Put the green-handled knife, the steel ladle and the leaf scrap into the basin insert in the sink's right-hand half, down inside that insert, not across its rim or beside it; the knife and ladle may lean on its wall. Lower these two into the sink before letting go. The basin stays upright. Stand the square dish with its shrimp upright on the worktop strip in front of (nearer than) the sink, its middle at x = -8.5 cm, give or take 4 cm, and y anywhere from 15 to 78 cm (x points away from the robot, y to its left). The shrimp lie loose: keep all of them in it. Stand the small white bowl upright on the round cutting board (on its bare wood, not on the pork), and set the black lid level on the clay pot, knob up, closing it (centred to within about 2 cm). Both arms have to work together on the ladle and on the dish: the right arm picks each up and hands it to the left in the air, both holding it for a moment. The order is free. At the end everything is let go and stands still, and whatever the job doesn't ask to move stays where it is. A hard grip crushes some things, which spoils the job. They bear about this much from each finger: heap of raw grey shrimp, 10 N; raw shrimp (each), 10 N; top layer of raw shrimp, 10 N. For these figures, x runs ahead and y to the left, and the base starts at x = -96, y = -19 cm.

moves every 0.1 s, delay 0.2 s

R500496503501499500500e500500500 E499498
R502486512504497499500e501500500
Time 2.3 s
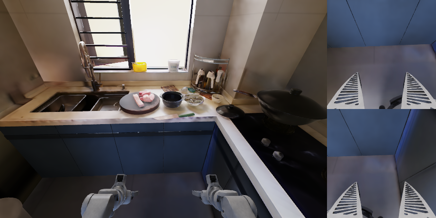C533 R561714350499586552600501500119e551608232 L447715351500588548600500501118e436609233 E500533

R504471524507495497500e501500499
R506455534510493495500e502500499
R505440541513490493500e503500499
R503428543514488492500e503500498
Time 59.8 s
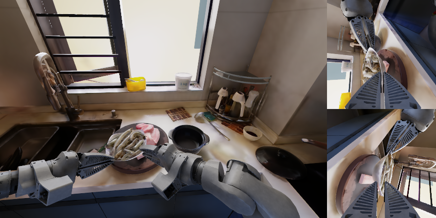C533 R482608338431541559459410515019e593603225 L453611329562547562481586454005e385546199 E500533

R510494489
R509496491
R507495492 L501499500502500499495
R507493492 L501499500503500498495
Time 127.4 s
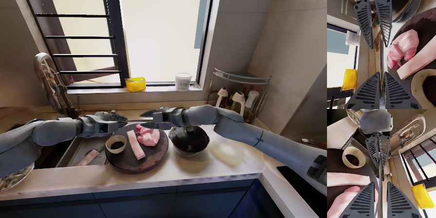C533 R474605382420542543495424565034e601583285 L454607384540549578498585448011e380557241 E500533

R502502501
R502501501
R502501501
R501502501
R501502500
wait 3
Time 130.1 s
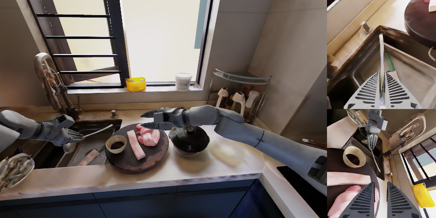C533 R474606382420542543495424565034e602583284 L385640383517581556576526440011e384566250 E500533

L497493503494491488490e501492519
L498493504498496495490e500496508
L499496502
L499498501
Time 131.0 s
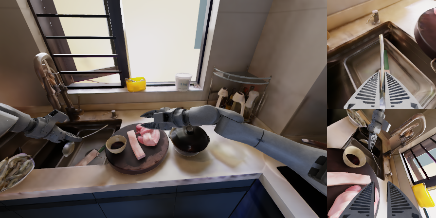C533 R474606382420542543495424565034e602583284 L383640383524584549586505450011e385563260 E500533

L500516500
L500517500e499497499
L499516500e498496499
L496513500
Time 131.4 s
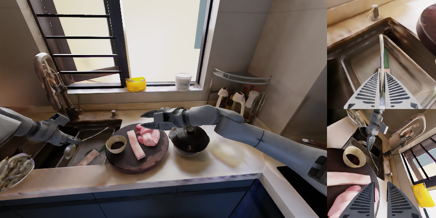C533 R474606382420542543495424565034e602583284 L384647383525584549586504449011e385565260 E500533

L499511501
L501513500
L500514501
L500516500
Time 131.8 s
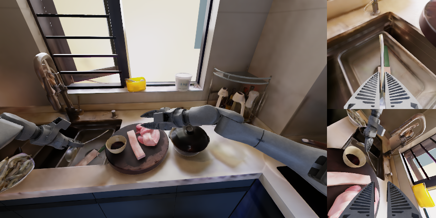C533 R474606382420542543495424565034e602583284 L383651383524584549586505450011e386565261 E500533

L500515501
L500515502
L500514502e501500502
L500513502e501500502
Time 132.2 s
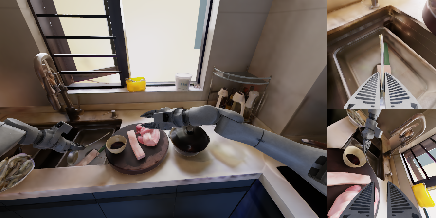C533 R474606382420542543495424565034e602583284 L383658382524584549586504450011e387567261 E500533

L498509502
L499510502
L500512502
L500511502
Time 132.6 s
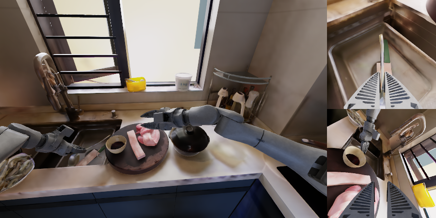C533 R474606382420542543495424565034e602583284 L383663382524584549586504450011e387567263 E500533

L500510503
L500507503
L500505502
L500505502
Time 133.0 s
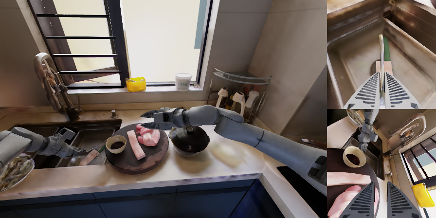C533 R474606382420542543495424565034e602583284 L383668382524584549586504450011e388569264 E500533

L500506502
L500503502
L500500502
L500499502501500501514
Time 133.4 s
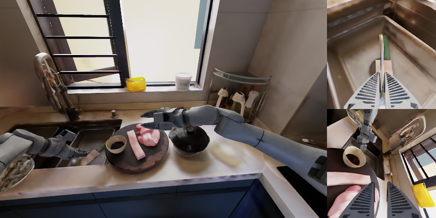C533 R474606382420542543495424565034e602583284 L383670382524584549586504450011e389569264 E500533

L500499502501500501514
L500499501501500500513
hold
hold
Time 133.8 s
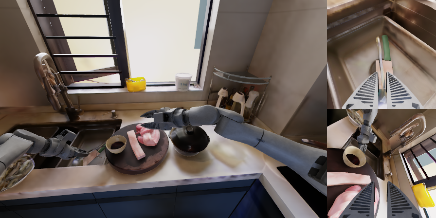C533 R474606382420542543495424565034e602583284 L383670383524584549586505450022e389570264 E500533

hold
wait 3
L500494501
L500488500
R502495498 L500485499
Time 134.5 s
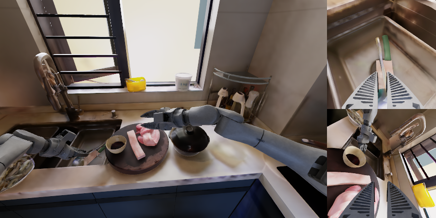C533 R474606382420542543495424565034e602583284 L383669383524583550586505450022e389569263 E500533

R504491496 L500486498
R505489495 L500486498
R504491495 L500487498
R504491494 L500487498499500500511
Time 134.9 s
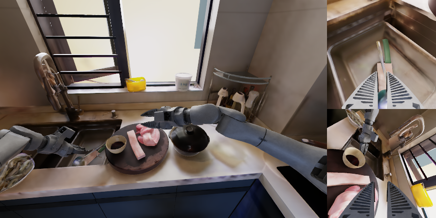C533 R475603381420542543495424565034e603582284 L383663383524583550586506450022e387568262 E500533

R505490494 L500486498499500500511
R505490494 L500484499499500500507
R505490494 L500485498
R505490494 L500484499
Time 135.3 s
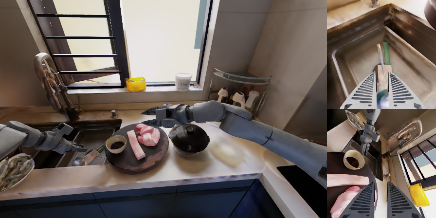C533 R477599379420542543495424565034e605580284 L383658383524584550586505449032e386566261 E500533

R505490494 L500484499
R505490494 L500485499
R504492495 L500488498
R503496497 L500493499
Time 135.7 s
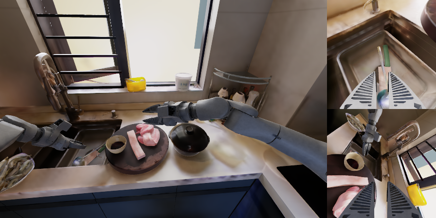C533 R479594377420542543495424565034e607579283 L383652383524584550586505449032e385564261 E500533

R501499499 L500498499
hold
hold
hold
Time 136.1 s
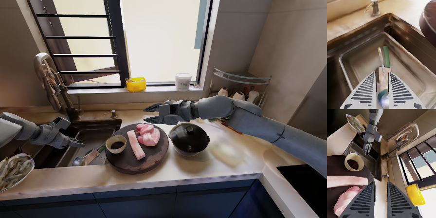C533 R480593377420542543495424565034e608578283 L383650383524583550586505449032e385563260 E500533

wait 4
L505497502501501500500e500499500
L519489510502505499500e500495505
L537480520504509497500e500489513
L552465530507513496500e499482518
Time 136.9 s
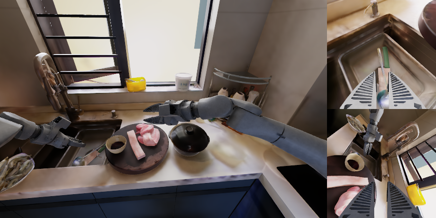C533 R480593376420542543495424565034e608578283 L386649384526583549585505448032e385561262 E500533

L557456532508515496500e499476521
L559450529508515495500e499472521
L555446525508514494500e499470519
L549446519508513494500e499469515
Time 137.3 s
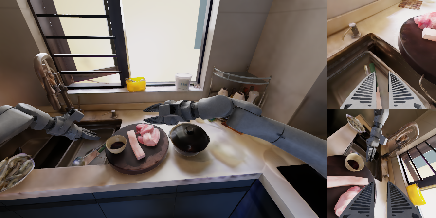C533 R480593376420542543495424565034e608578283 L411638392542578547573501432032e384554268 E500533

L540449514507511494500e498470511
L531453510507508494500e498472508
L522458508506505494500e498476504
L514467506504503496500e498482502
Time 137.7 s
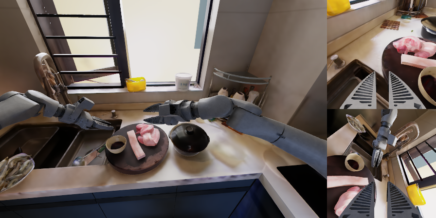C533 R480593376420542543495424565034e608578283 L429622396557569544562499421032e384544274 E500533

L507477505503502498500e499489501
L503487504503501499500e500495500
L502495502
L502498502
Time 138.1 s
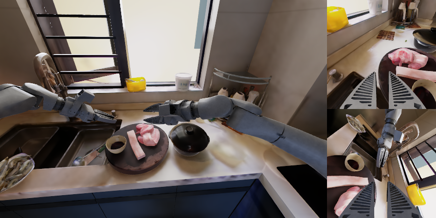C533 R480593376420542543495424565034e608578283 L433613397561566545560499420032e384539275 E500533

L502499501
L502499501
L502499501
hold
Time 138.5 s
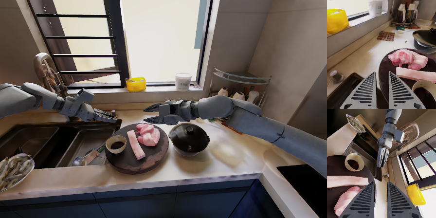C533 R480593376420542543495424565034e608578283 L433613397561565545560500420032e384538275 E500533

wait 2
B501502494
B500502489
B500503484
B500504481
B499505480
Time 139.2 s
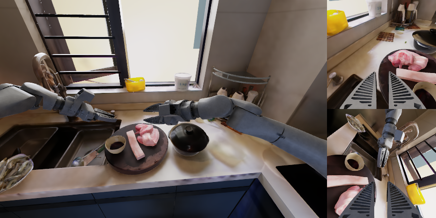C533 R481593377421542544496424565034e608578282 L435613398561565545559500419032e384538276 E500533

B499505480
B499505480
B498505480
B498505480
